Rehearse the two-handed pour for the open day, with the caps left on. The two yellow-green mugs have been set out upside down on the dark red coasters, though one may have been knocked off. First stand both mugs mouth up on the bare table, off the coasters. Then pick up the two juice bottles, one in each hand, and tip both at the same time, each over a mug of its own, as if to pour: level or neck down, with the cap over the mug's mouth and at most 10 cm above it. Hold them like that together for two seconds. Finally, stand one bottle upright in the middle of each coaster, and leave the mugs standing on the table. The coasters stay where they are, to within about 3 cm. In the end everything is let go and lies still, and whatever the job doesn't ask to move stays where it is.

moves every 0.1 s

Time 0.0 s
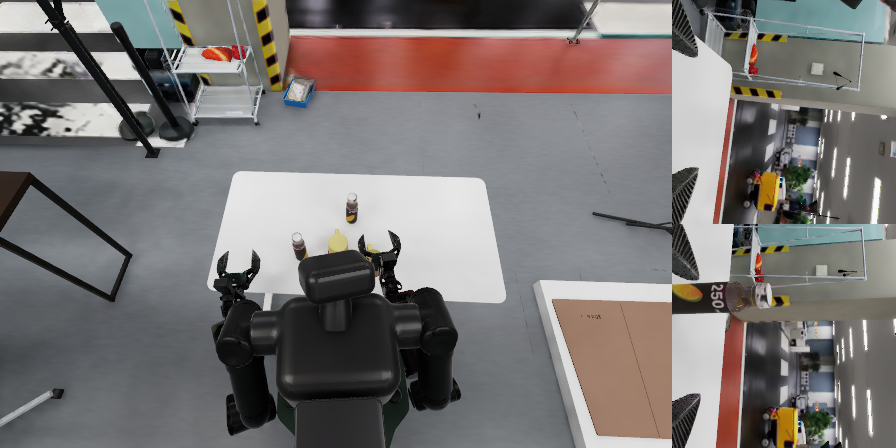C561 R531798410485506599599501515095e562773264 L405797393499500600599489502095e439773253

R501503495500498500500 L511503500500502501500
R502505490500495500500 L522506499499504501500
R506510481499491500500e541489497 L543513496498507501500e488492487
R509510474498489500500e552484496 L557516494497509502500e485490485
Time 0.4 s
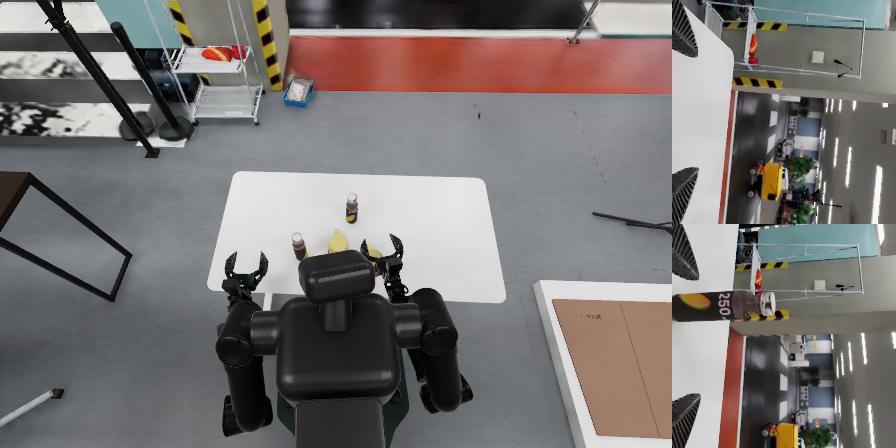C561 R532799405476506597597502524095e570771263 L416800392505501600600491495094e437771251

R507512469498486499500 L568522492496511502500
R506510467499486500500 L569521491497510502500
R511512468498487500500 L567520491497509502500e493496495
R510513468497487500500 L567520492498509501500e487497497
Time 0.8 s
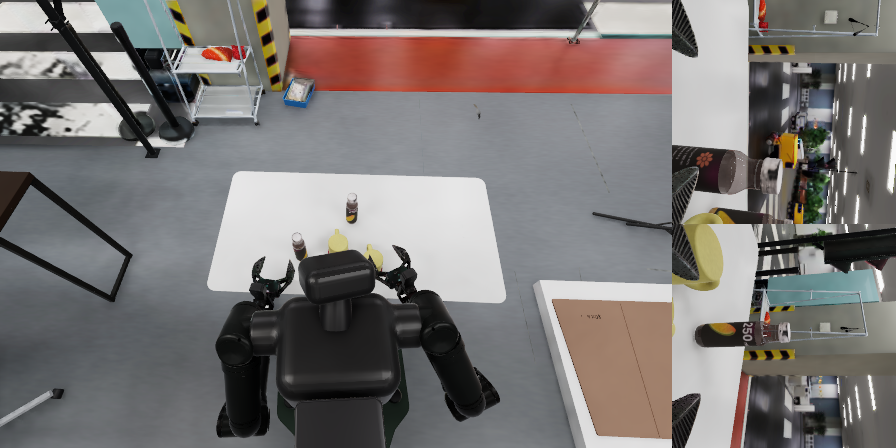C561 R534803391456507589590504544095e584763259 L443808388518506598598495482094e436769248

R510514470498487499500 L571520492498510502500
R510516471498487499500 L570520493497509502500
R511524474498488498500 L568516499498510501500e494507511
R510529476499488497500 L567517504498511501500e487511519
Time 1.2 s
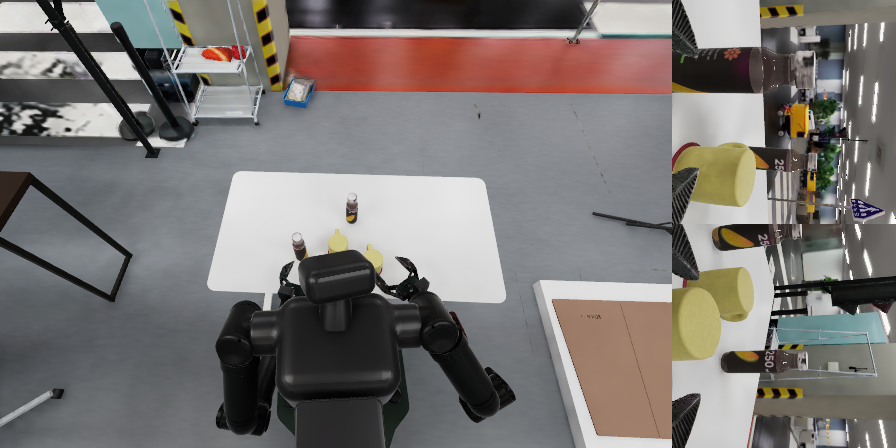C561 R536810379439509579579503561095e592759260 L470816386531510595595498469094e435771251

R508532482499489496500 L563516511498512503500
R507533487500491496500 L556513516499511502500
R501523496500495498500 L537507518500507501500e490513529
R495515504500498499500 L522505517500504501500e484510526
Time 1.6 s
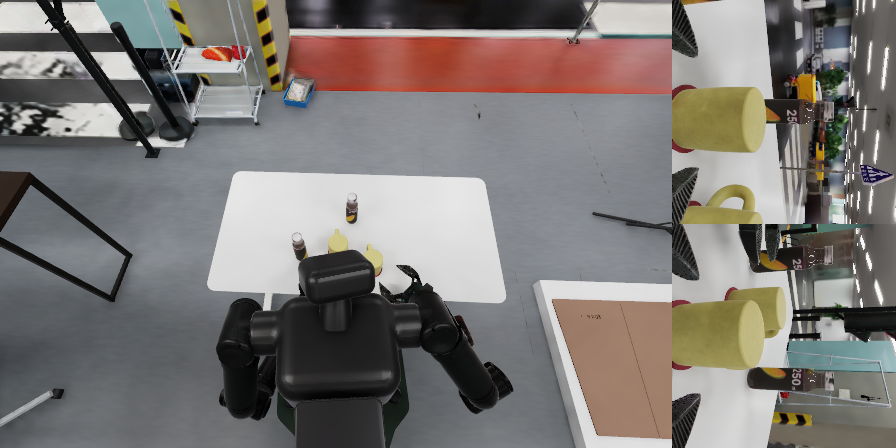C561 R538821375432512572572500569095e592761264 L489821391542513590591500458094e433776260

R494505504 L511502509
R498502502 L505500503
hold
hold
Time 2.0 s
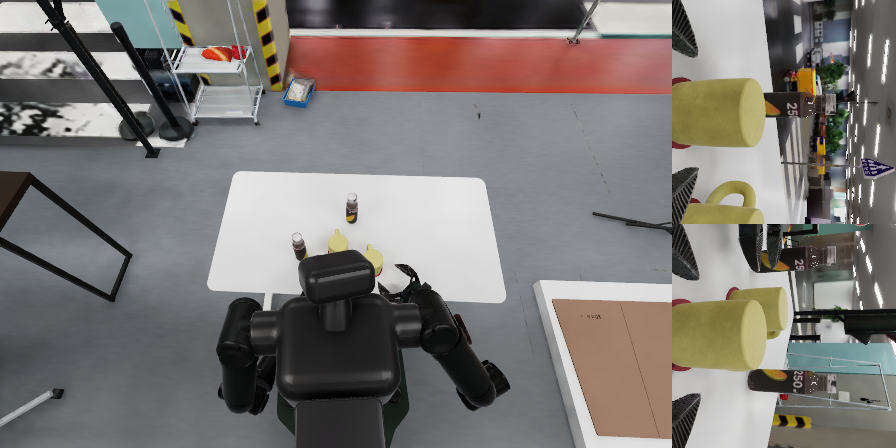C561 R537822376431512572572500569095e591763266 L491821392543513589590501456094e432777264

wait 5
R494502505 L504502508
R488505511 L508505516
R480506519499501500500 L512505526e496509530
R475506524 L515506532e495510538
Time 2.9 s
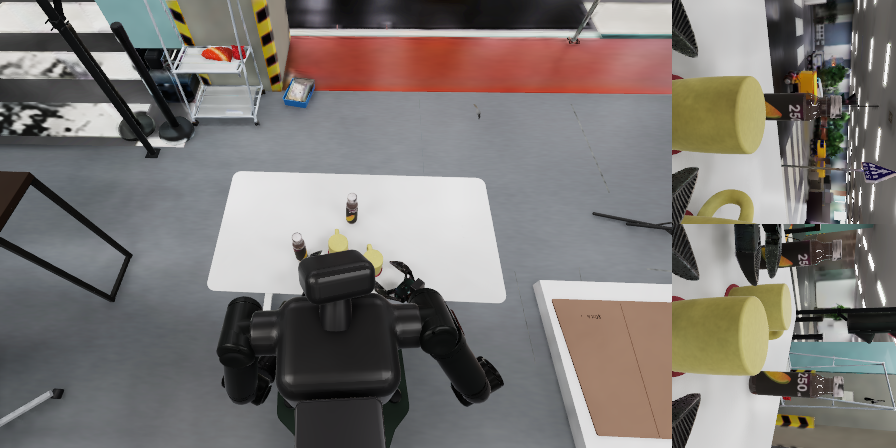C561 R531824381432513572572501569095e588766269 L494824400542513590590500457094e432780271

R475502523 L516503530
R480502521 L514502526
R486502515 L509502519e495503525
R490501511 L507501514e489502523
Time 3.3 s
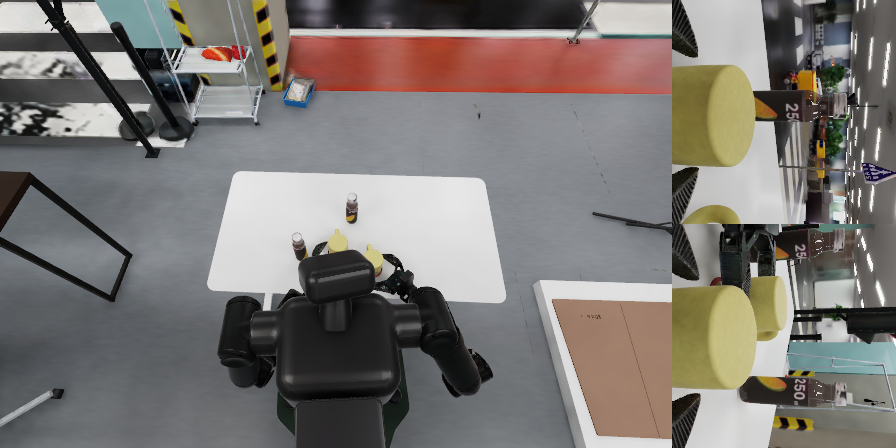C561 R524825389432513572572501569095e584770274 L499825409542513590590500457094e433782282

R495501506500501500460 L506501506500501501460
R499501503500501500460 L504500502500501500460
R500501500500500500460 L501500500500500500460e493499505
R500501500500500500460 L501499500500500500460e493499505
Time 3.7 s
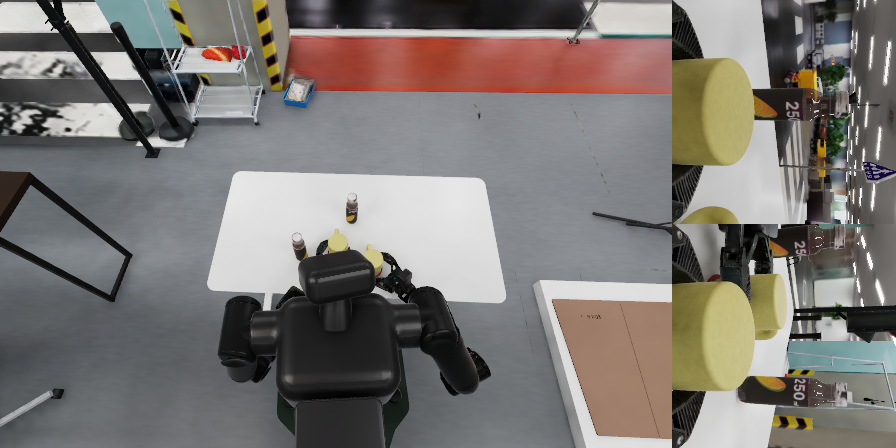C561 R523825390432512572573500569078e584771275 L500825410543513590590500457078e430782286

R501501500500500500460 L502499500500501500460
R500501500500500500460 L501499500500501500460
hold
hold
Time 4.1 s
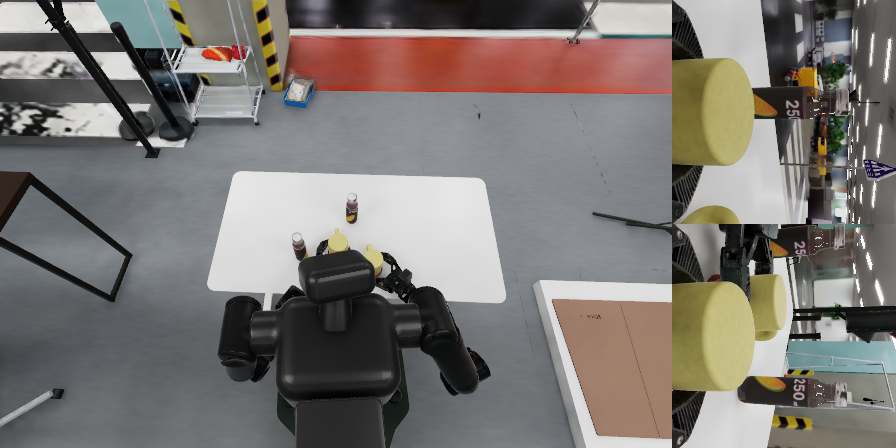C561 R523825390432512572573500569078e584771275 L500825410543513589590500456078e430782286

hold
hold
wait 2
R501492500500500499490 L499492499501500501490
R501484499501500497490 L498484498501500503490
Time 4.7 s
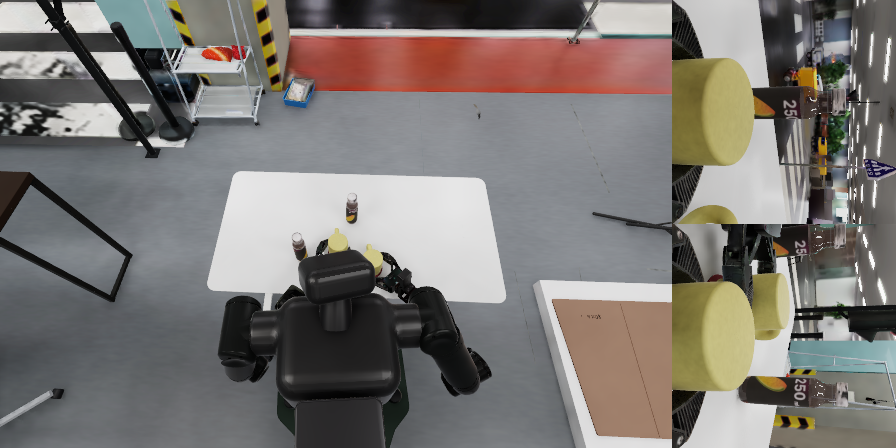C561 R523824390432514572573500568078e585770274 L500823410543513589590502456078e427781285

R508481500507499486490 L491482483505500514490
R514484501512499476490 L484484469510500524490e465489478
R520487502516499469490 L480491457512501532490e460484474
R521491500518498464490 L478492453513501538490
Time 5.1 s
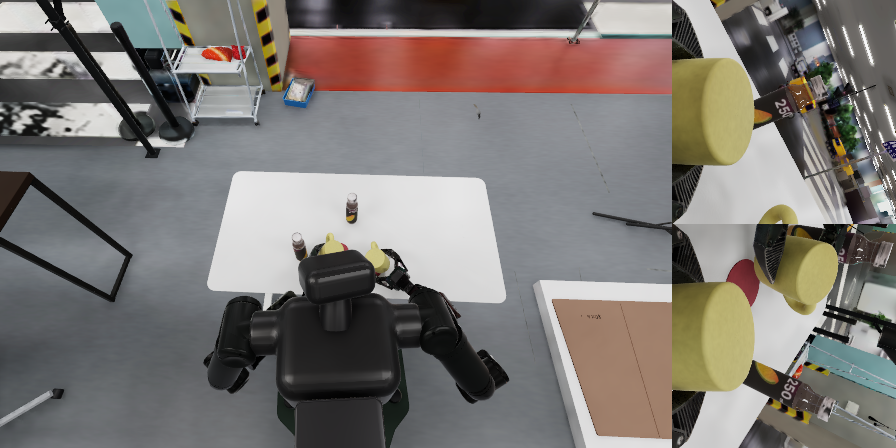C561 R530821390440528575564460566078e593763270 L491817398537514592581545461078e415777278

R522492501518498463490 L476494454513501538490
R522492501518499464490 L475495457514502538490
R522493500517499464490 L472498462513501539490
R521495499516498464490 L472499466513501539490
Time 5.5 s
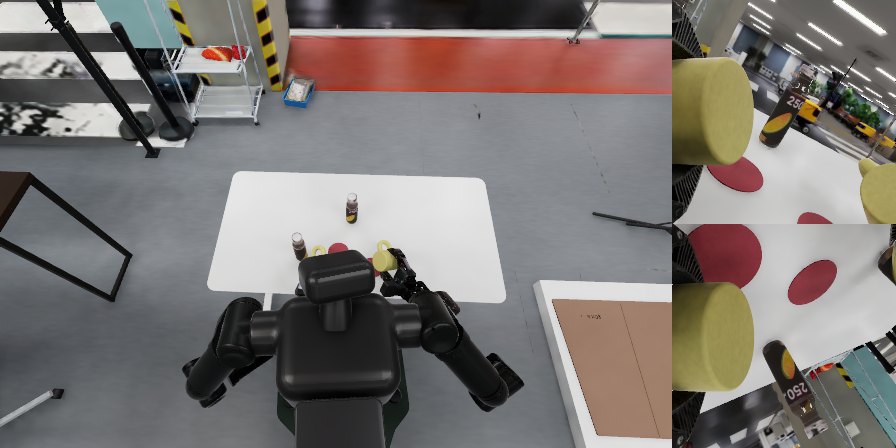C561 R541820391459540582526419552078e598757265 L478815383530511595539589477078e403769269

R521496499516498464490 L470499471513501538490
R521498498516499464490 L467502475512501539490e489487487
R520499498515499464490 L465504481512501540490e491489490
R520500497515499464490 L461507485512500540490
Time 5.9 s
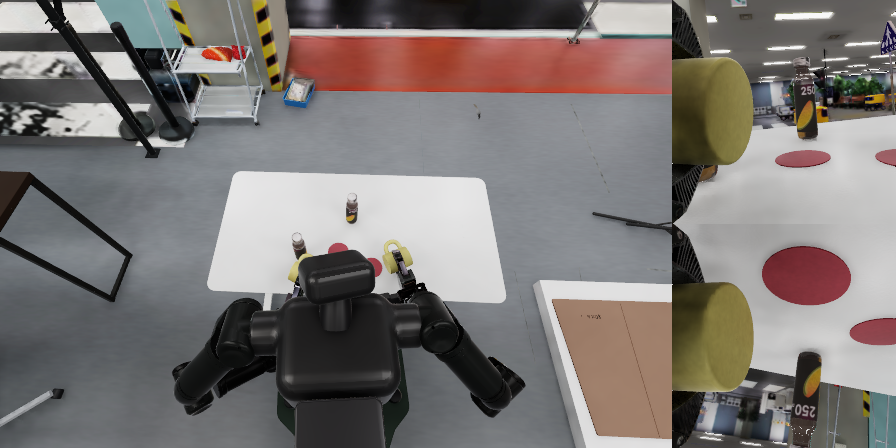C561 R552819391481538591473409532078e598756263 L464814376527505596483599499078e398764266

R522501497515499463490 L458507493512500540490
R523503497515499462490 L458507497511500541490
R524503498515500462490 L456507505512500542490
R525504498514500462490 L455506512512500541490
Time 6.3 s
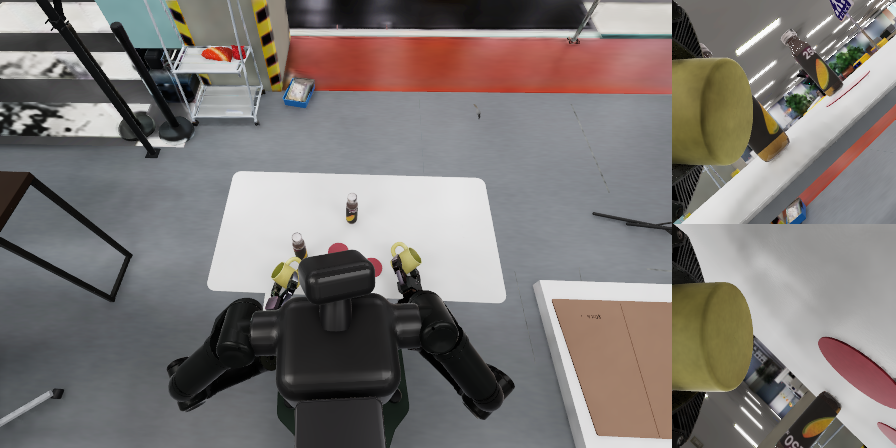C561 R562819389498523597425435514078e592760262 L448815376526501597431570518078e394762268

R525504499514500463490 L453507520512499540490
R526504499514501463490 L454506524512499539490
R525505500513502467490 L458507526511499535490
R524505501511501471490 L462507526510498531490
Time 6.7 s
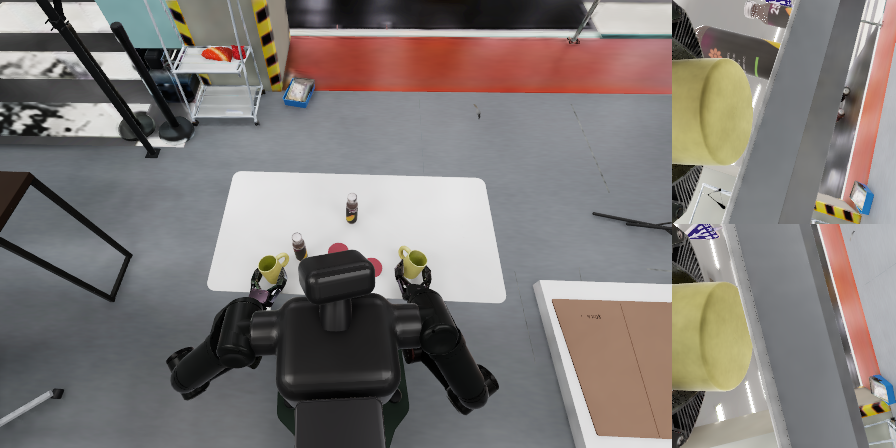C561 R570819388504503600402480505078e585766265 L433818385527497596406521527078e394764275

R520509501508501478490 L470510521508498524490
R517513501506502484490 L476514517506498517490
R509515501503501491490 L486515510503499509490
R506514502 L493514504
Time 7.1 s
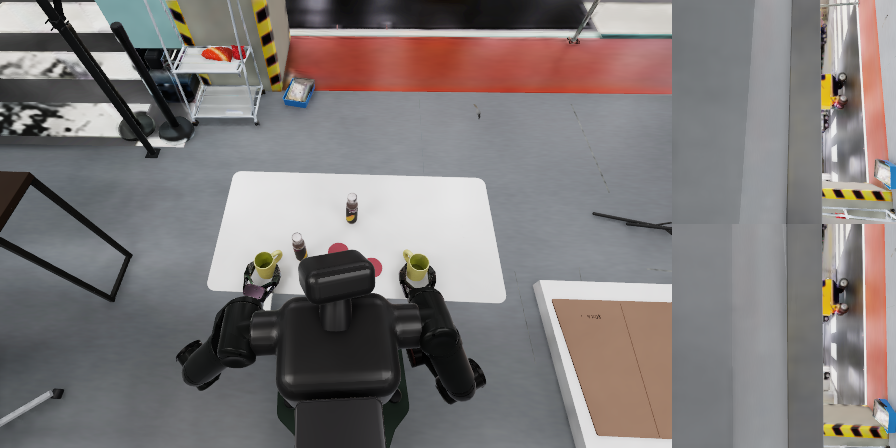C561 R574824387505496600400500505078e580771270 L426823391527496596404500527078e398769280

R503506502 L497507501
R501502502 L498503501
R501502501 L499503500
R501502500 L499503499
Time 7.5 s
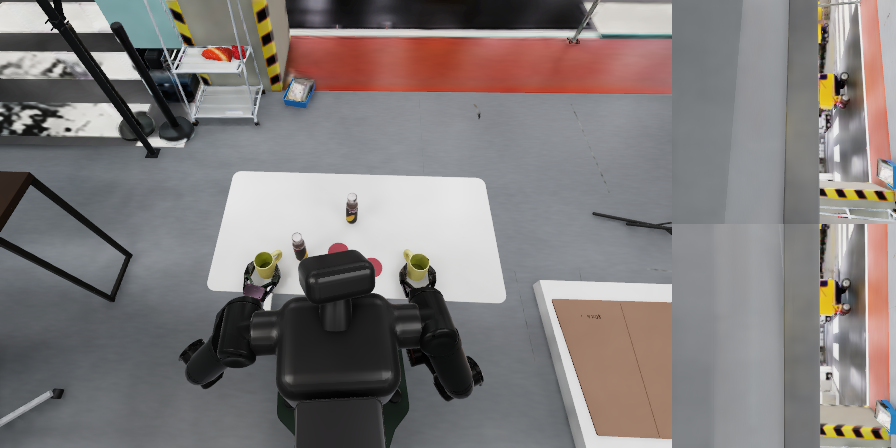C561 R575825388505495600400500505078e579772272 L426824391527494596404500527078e400770281

R501502500 L499503499
R501502500 L499503499
R501502500 L499503499
L499502499
R500501500500500500517 L499501500499500500517
R499500500500500500517 L500500500500500500517
R499500499500500500515 L500499499500500500514
